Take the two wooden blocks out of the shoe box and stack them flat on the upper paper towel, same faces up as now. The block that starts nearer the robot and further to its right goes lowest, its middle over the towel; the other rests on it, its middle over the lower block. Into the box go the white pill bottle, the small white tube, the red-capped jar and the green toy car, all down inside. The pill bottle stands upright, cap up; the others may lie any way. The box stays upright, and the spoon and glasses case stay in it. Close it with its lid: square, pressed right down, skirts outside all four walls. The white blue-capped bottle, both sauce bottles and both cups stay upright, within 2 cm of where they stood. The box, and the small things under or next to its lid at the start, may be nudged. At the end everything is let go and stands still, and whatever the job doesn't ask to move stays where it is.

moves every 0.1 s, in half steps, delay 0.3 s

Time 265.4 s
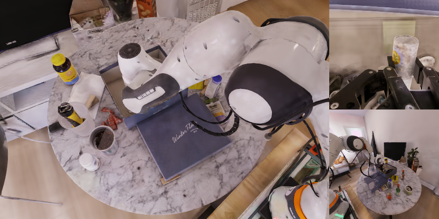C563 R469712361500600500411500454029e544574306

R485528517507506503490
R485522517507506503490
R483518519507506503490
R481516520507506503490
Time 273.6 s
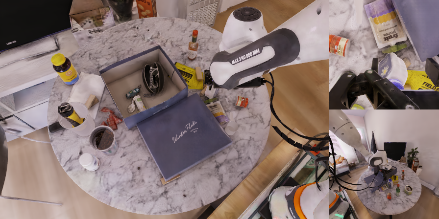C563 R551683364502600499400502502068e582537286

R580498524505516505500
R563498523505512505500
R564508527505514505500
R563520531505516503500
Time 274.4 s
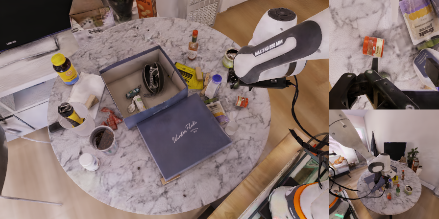C563 R573685365501600498401501514068e587537286

R520540521506516501500
R518538519506516501500
R518532519506514501500
R516526520504514501500
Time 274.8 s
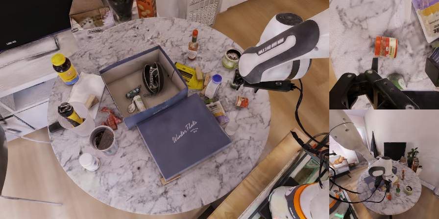C563 R579690366501600498402501519068e587538290

R512522522504512501500
R512520522506512501500
R510520523506512501500
R510520523506510501500
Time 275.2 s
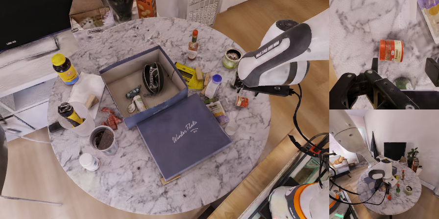C563 R581695365501600498403501524068e586540294

R506514521504508501500
R504510522504506501500
R500504524506506501500
R501502526506506501500
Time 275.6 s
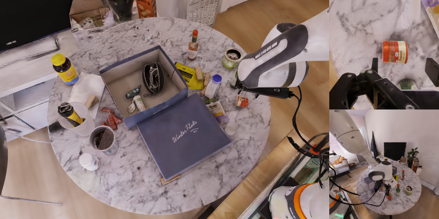C563 R582697365501600498404501527068e585541296

R501502526506506501500
R500502524506506501500
R500502522504504501500
R499502518
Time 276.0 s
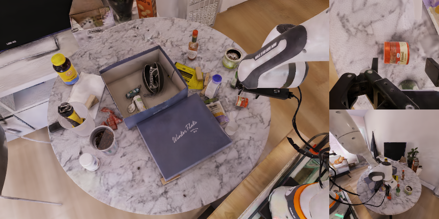C563 R583698365501600498404501528068e585542296

R498502513
R499502508
hold
hold
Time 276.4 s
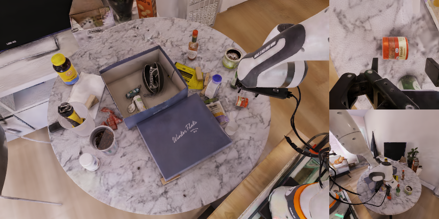C563 R583698367500600500405500530068e585542297

hold
hold
hold
hold
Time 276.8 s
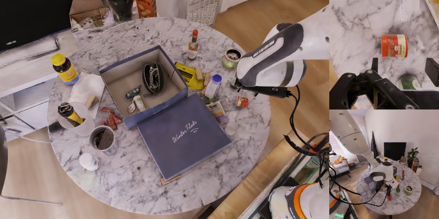C563 R583698368500600500405500530068e585543298

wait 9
R502528502
R503558508
R506564509
R508576509
R506578509
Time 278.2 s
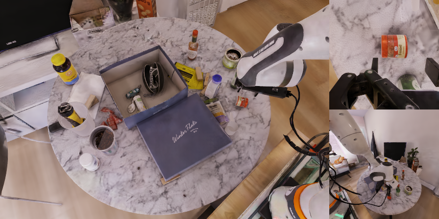C563 R583699368500600500405500530068e585543299

R504562509
R502556510
R500550510
R500546510
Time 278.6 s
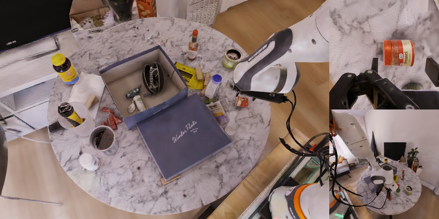C563 R583708367500600500405500530068e584548305

R500536510
R501532508
R501530506
R501530504
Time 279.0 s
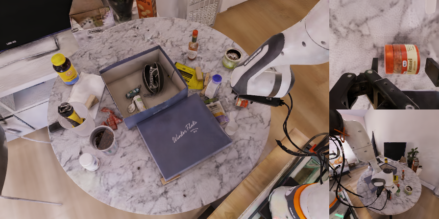C563 R583713367500600499405500530068e584551310

R502530502
R502530502
R502530502
R501524504
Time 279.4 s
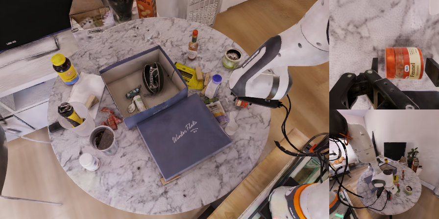C563 R583717367500600499405500530068e584554312

R501518506
R501514506
R501510506
R501510506
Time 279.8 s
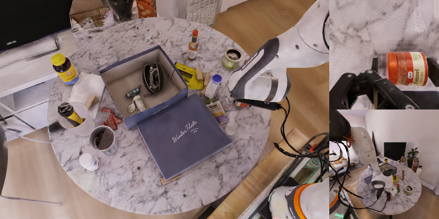C563 R584719366500600499405500530068e584556314

R501510506
R501508504
R500506502
hold
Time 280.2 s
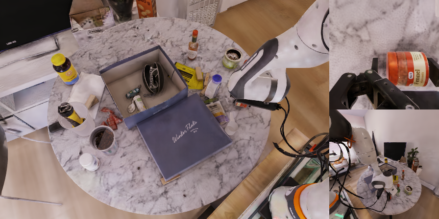C563 R584720366500600500405500530068e584556315

hold
hold
hold
hold
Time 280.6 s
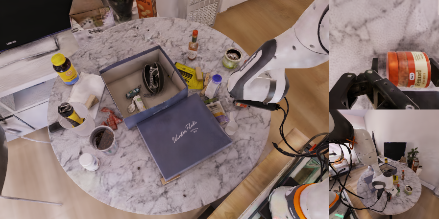C563 R584721367500600500405500530068e584557316

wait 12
R500496500500500500460
R500496500500500500460
R500496498500500500460
R500498498500500500460
R499500496500500500460
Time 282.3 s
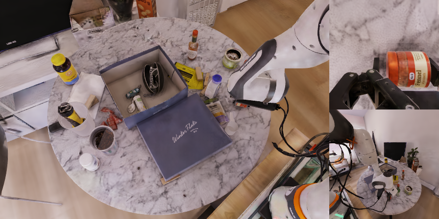C563 R584721367500600500405500530064e584557316

R501500496500500500460
R501500496500500500460
hold
hold
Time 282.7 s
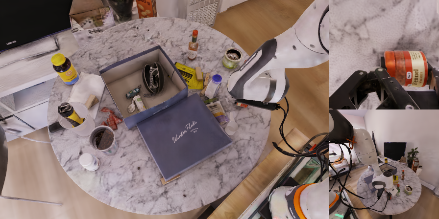C563 R584721367500600500405500530047e584557316

hold
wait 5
R501472492
R502444479
R502402477
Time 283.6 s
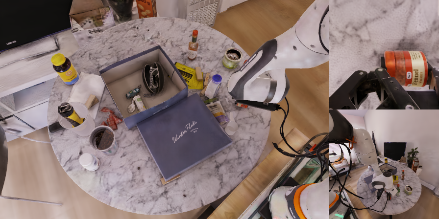C563 R584721367500600500405500530047e584557315

R502368475
R500342480496498499490
R497326482495496497490
R476324490497490494490
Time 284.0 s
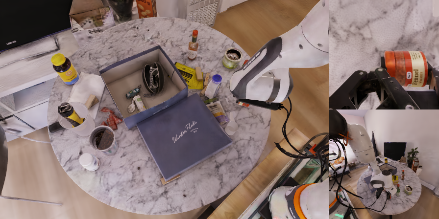C563 R584714366500600502405499530047e585552310

R457328496497486494490
R433372500497486494490
R419414504497490492490
R414450509497492492490
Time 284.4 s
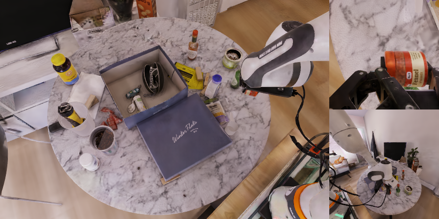C563 R583691367501600502403500524047e587539292

R433476514496494491490
R430490519496496491490
R427494521496496491490
R415498523496494491490
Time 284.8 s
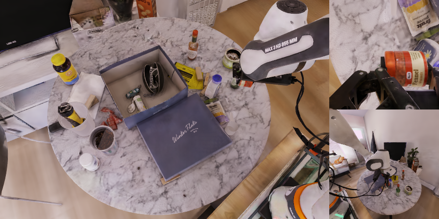C563 R571677366501600502401500517047e590534279

R431502523496496491490
R427502523496496489490
R425502524496496489490
R413500526498496488490
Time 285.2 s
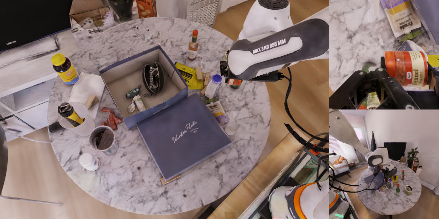C563 R561675367501600503401501513047e588534279

R431502523498498490490
R427502523498498488490
R425502522498496488490
R413500524498496488490
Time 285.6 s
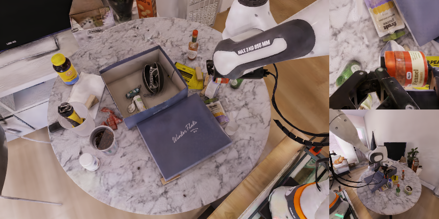C563 R550673368502600502400502508047e584535281

R429502523498498488490
R425502524498496488490
R423504524498496488490
R413502524498496488490
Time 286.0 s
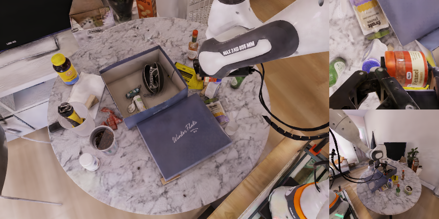C563 R536672369504600503400504504047e580537283

R429504523498498488490
R425504524498498488490
R421504524498496488490
R409502524500496488490
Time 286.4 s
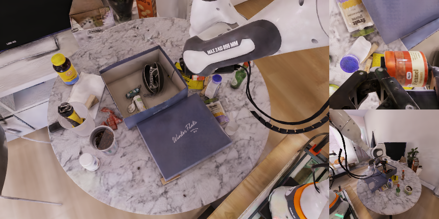C563 R525670370505600503400505499047e576539285

R427506521500498488490
R423506522500496488490
R421506524499496486490
R411502526499496486490
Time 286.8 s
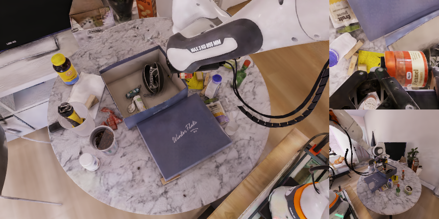C563 R515669371505600502400505496047e572541288

R427504525500498488490
R423514522502496487490
R420524520501494486490
R409528516501494486490
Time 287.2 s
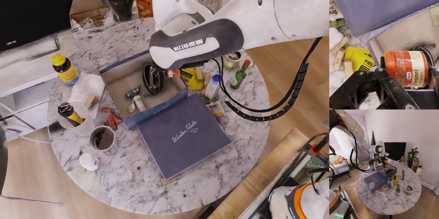C563 R502667372507600502401507491047e566544290

R426528515501496486490
R439554513501494486490
R455578510501492486490
R463598507501490486490
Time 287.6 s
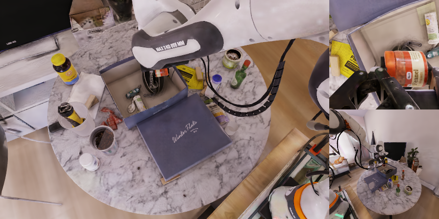C563 R491667372508600502401509485047e561549293

R471588507501492486490
R477594510502496489490
R486598511505498493490
R492606512505498493490
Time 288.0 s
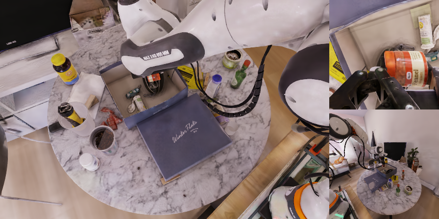C563 R485675371512599502403512480047e555554297

R496592509505500493490
R497596509505500493490
R497598509507500495490
R497598509507502495490
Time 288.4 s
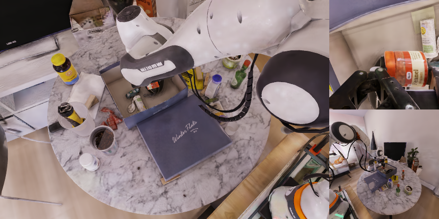C563 R483687370513599501403513478047e551560300

R499600508507502495490
R501596506507502495490
R501582508507502495490
R502572510507504493490
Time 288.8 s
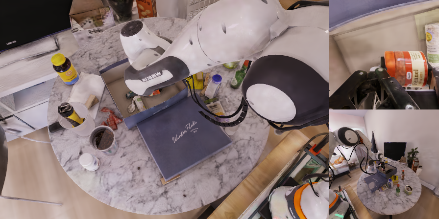C563 R484698369513599500404513477047e548565303

R502560510507504493490
R500552512507504493490
R500546512509502494490
R502544512509502494490
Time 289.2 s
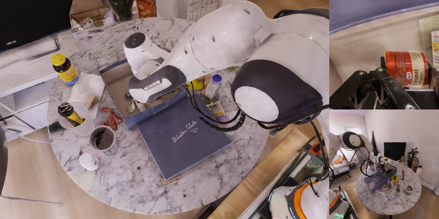C563 R484708368513599500404512477047e546570305

R504542509509502494490
R505542507507502493490
R507540507507502493490
R505536507507502493490
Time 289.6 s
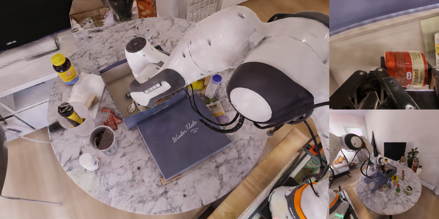C563 R484712368513599500403512477047e545572306

R504530509507502493490
R504526509509502492490
R502524510509502492490
R502522510509502494490
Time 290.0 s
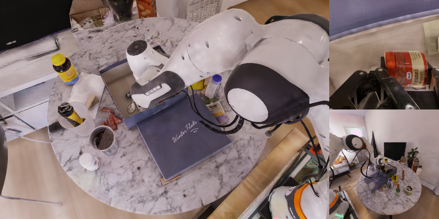C563 R485715367513599500403512477047e545574306

R502522510507502495490
R501522508505502495490
R499516506
R497508507
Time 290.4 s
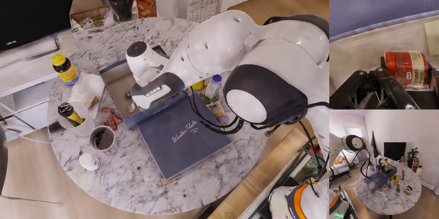C563 R485716367514599501404514477047e544574306

R497502505
R501496504
R502496502
R504496497
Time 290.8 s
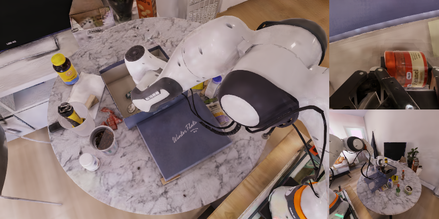C563 R485718368516599503404516478047e542576306

R503496495
R503498495
R503498495
R503498495
